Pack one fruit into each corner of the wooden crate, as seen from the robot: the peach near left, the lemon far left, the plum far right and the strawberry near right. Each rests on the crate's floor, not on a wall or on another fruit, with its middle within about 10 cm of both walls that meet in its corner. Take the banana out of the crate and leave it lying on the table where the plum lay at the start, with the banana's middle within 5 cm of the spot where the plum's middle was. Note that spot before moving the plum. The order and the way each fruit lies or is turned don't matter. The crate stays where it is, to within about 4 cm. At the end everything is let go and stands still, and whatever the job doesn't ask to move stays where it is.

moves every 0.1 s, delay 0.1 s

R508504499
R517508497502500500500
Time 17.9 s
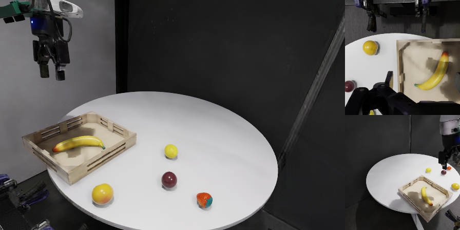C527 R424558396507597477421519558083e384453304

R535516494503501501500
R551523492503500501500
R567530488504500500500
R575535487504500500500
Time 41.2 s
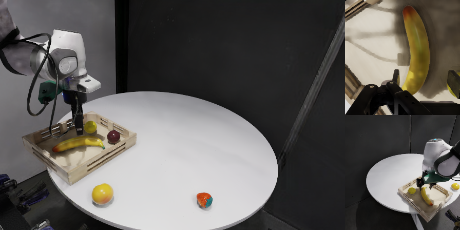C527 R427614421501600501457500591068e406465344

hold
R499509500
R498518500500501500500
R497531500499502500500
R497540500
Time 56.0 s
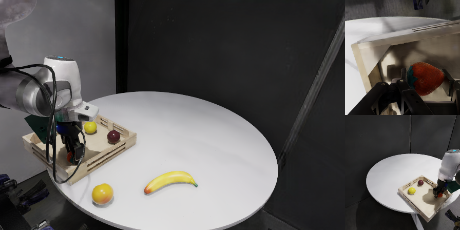C527 R432628396499600501429499570047e414466342

R508504508
R509501507
R509500506
R509500505
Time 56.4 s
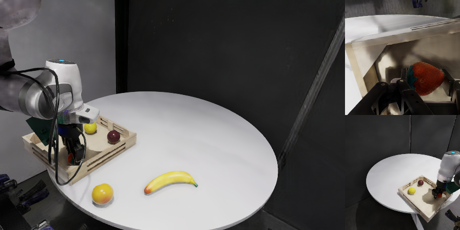C527 R432630397499600501429499570047e415468344

R507500504
R504501502498500500526
R502501500498500500526
R500501498498500500526
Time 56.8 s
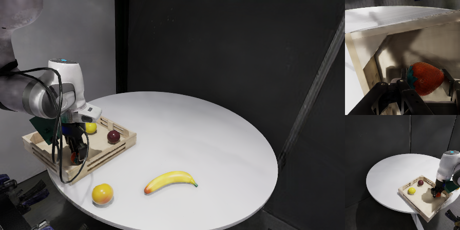C527 R434630398501600502429499571050e415468344

R500500498498500500519
R499500498499500500511
hold
hold
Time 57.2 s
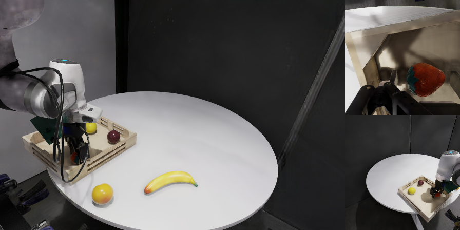C527 R434630398501600500429500571073e415469345

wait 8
R500489499
R500479499
R501459498
R501441497
R510433486
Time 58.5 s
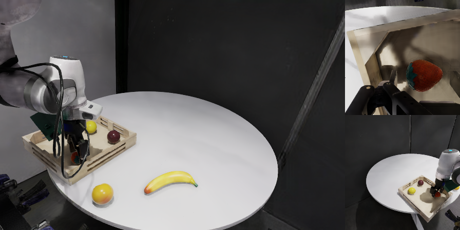C527 R434628398501600500430501571074e414467343

R518433473501500500500
R532446453501501500510
R542459439501501500510
R549476430501502500507
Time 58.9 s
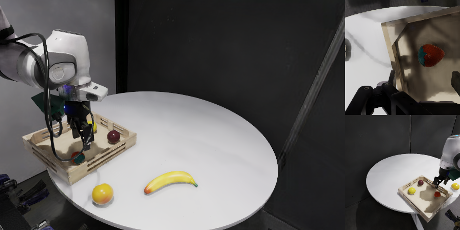C527 R441610393501600499431501573080e406458327

R553488428
R549499432501502501500
R546506439
R535514454502502501500
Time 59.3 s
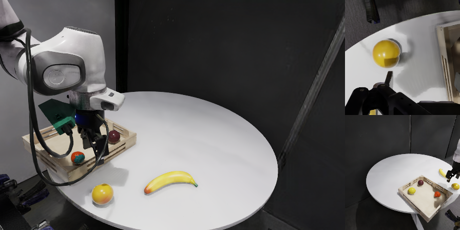C527 R458606372501600498434502575084e404456318

R528521467
R517523483503501500500
R509524493
R505518499
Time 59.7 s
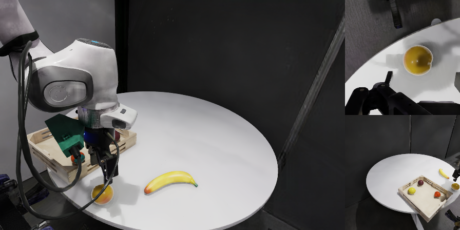C527 R466610361499600498436501577084e408456317

R504511502503499499500
R505506503503499498500
R506503503503499498500
R506502503503499498500
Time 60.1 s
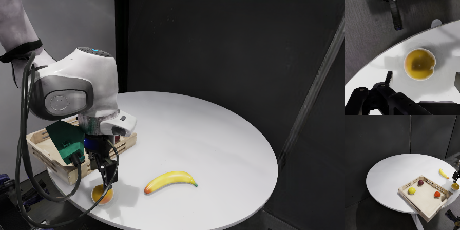C527 R466613361499600498436501577084e411457319

R505502502
R504502501
R502502500
hold
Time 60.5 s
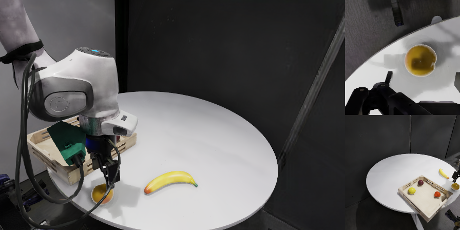C527 R467613361501600500436501577084e412458320

hold
R498500501
R498500501
hold
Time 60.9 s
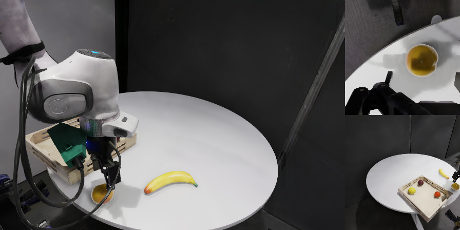C527 R468614361501600501436500577084e412458320

hold
hold
hold
R499509499
R497518499
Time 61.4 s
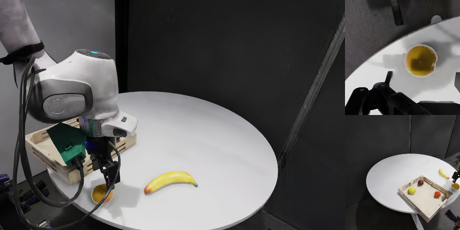C527 R467614361501600501436500577084e413458320

R497531499
R498541499
R500541500
R501538500
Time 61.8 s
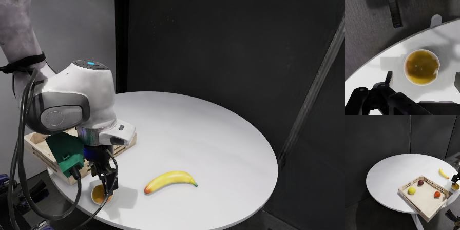C527 R466621361501600502436500577084e418461324

R504529502
R507522503
R508513503
R508508503
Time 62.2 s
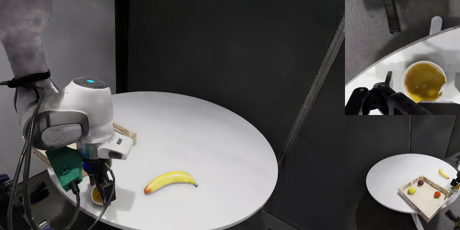C527 R465629360500600502436499577084e425465329

R507504503
R506502502
R505502502498500500460
R505503502498500500460
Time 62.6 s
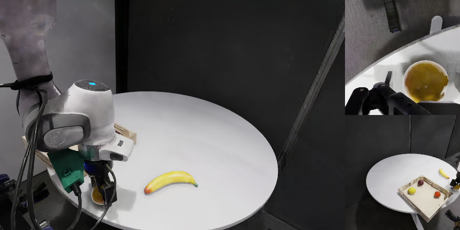C527 R466630361500600502436499577082e426466329

R504503502498500500460
R501503501499500501460
R500502500499500501460
R498502499499500501460
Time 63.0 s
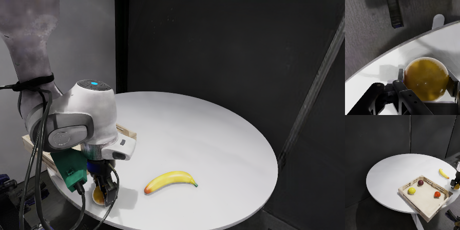C527 R467630361501600501436500577055e427467330

R497502499499500501460
R497502499499500501460
R497502499
R497502499
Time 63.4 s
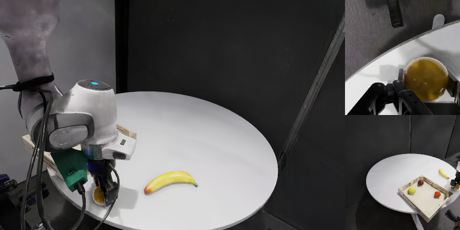C527 R467630361501600501436500577055e427467330

R497502499
R497502499
R497502498
R497502499
R498502499
R498492499
R498482499
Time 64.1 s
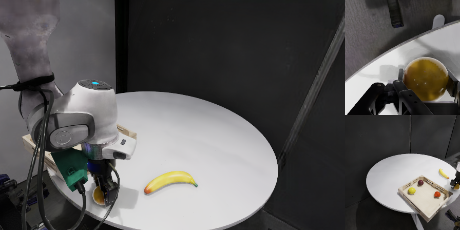C527 R467630361501600501436500577055e426466330

R495460500
R494439503
R485424516502502499490
R474417525503503498490
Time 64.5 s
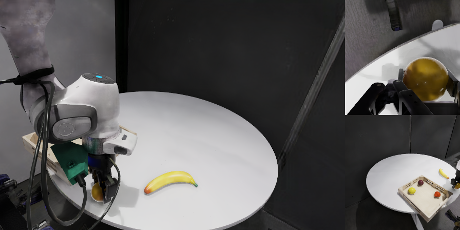C527 R466625362498600498435500576055e422463327

R456428537503505497490
R441442545503505497490
R432462550503506497490
R430476552503507498490
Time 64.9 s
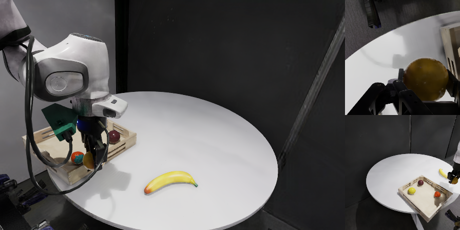C527 R455608375499600498438501578055e405456320

R432485552502507499490
R435489553502508499490
R438491555502508499490
R440493560502508500490
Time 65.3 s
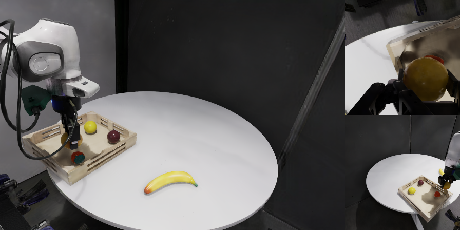C527 R432605391500600498442502582055e398455321

R443503560502507500490
R445513560502506500490
R457530550501505500490
R467543543502504501490
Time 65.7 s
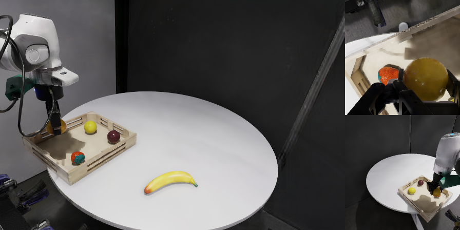C527 R413606406502600498448502585055e398458329

R482550532502503502490
R493551522503502502490
R501543516503502502490
R503533514504501501490
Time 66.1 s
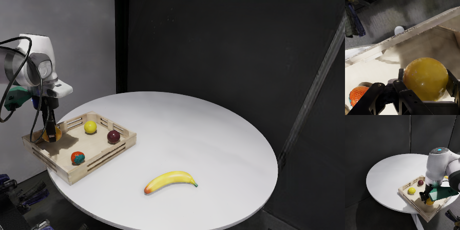C527 R406621412501600497450503586055e405465343

R503520514504501500490
R502511514505500500490
R501502514505500500490
R500499512505500500490
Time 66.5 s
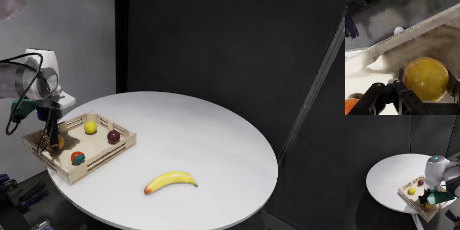C527 R407629413501600496450504587054e408470351

R500499510504500500490
R500499510504500501490
R500499510504500501490
R500499509504500501490
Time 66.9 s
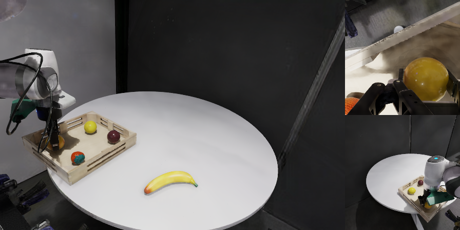C527 R407629414501600497450503587054e408471351

R500499508504500501526
R500500505503500501526
R500500502501500500526
R501499500500500500519
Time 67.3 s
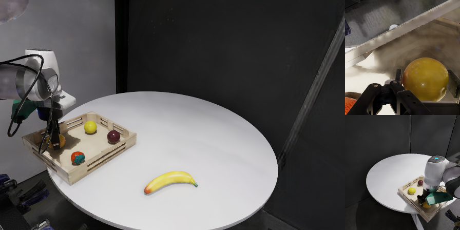C527 R406629416500600500450500587065e408471352

R502496501500500499510
R502495501
R501496500
R501496499
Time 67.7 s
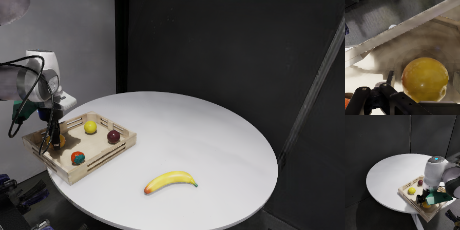C527 R406630416500600500451500587080e409472352

R500496498
R500496498
R501496498
R501497498
R501497497
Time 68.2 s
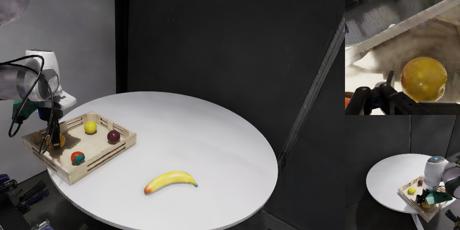C527 R406629417500600500450500587080e408471352

R500498496
R500499496
R500500495
R500500496
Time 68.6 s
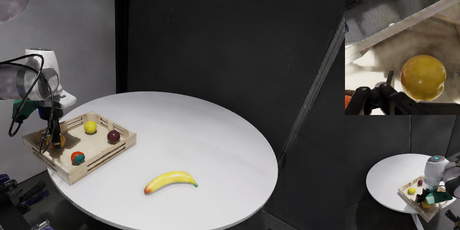C527 R407629417501600501450500587080e408471352

R500491497
R500481499
R499461500
R498445500
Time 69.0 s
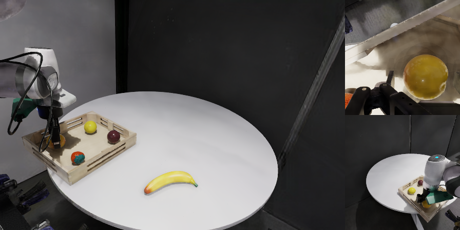C527 R407627416502600500450501587080e407469349

R499433499
R500427497
R500434495
R499444494
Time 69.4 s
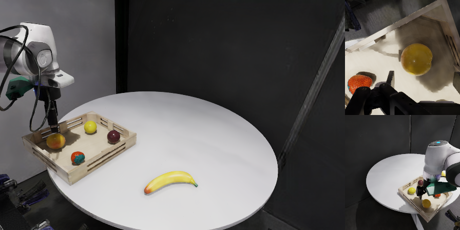C527 R407609417502600499452502588080e402461337

R499461495501498502500
R498474496501498503500
R498488498501498503500
R498496500501498503500
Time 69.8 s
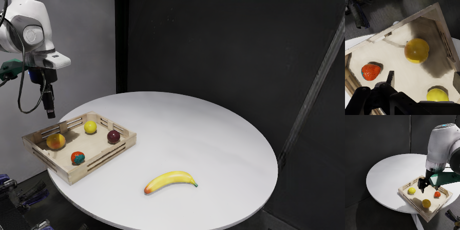C527 R407596416503600500452502588080e395456326

R498500502500498503500
R497501503500498503500
R497501504501498503500
R497501505501498503500
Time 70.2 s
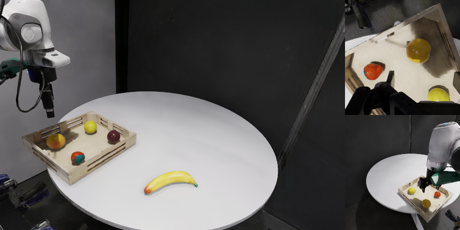C527 R407595415503600499451502587080e394456325

R498501505501499503500
R499500505
R499500504
R499500505
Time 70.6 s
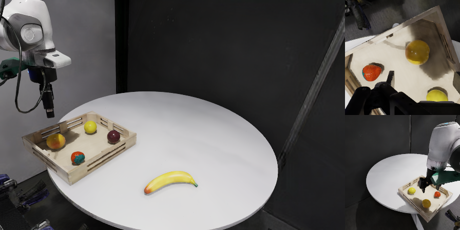C527 R407595415501600500450501587080e394456325

R499500505
R499501504
R500501503
R500502502
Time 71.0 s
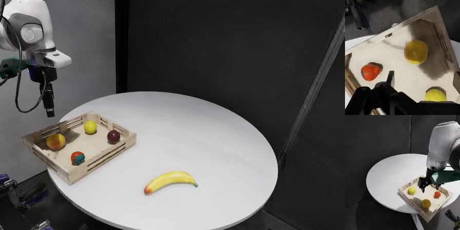C527 R407595415501600500450500587080e394456325

R500502502
R500502502
R500502501
hold
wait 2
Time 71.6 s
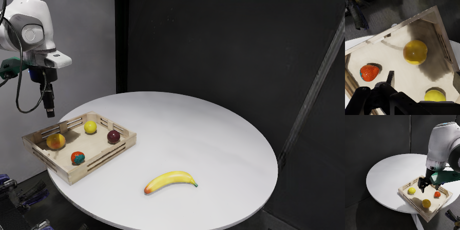C527 R406595416500600500450500587080e394456325

hold
hold
hold
hold
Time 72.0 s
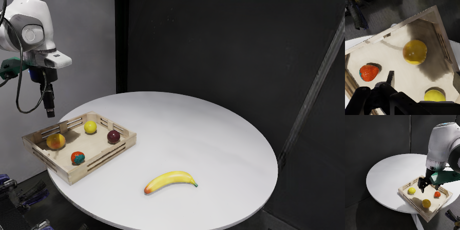C527 R406595416500600500450500587080e394456326

hold
hold
hold
hold
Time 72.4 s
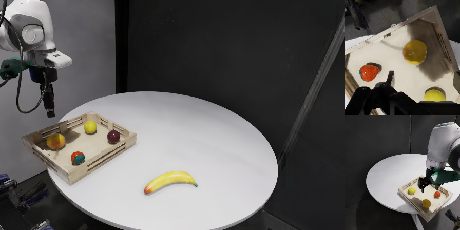C527 R407595416500600500450500587080e394456326

hold
hold
hold
hold
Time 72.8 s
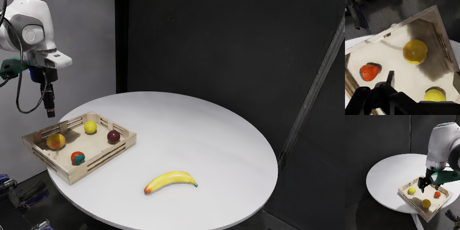C527 R407595416500600500450500587080e394456326

done
